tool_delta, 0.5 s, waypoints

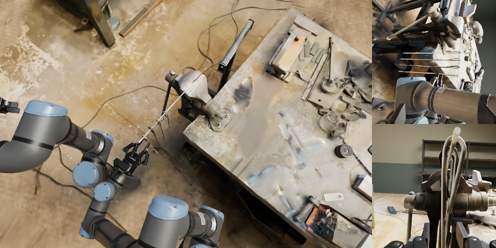R -199 1172 225, 55 2 83, 83 -4 -55, 37. L -658 921 315, 87 50 0, 50 -86 -6, 88. Camera 1311, 0 96 26, 100 0 0

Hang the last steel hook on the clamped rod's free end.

R523502472500500500499 L500500500500500500500
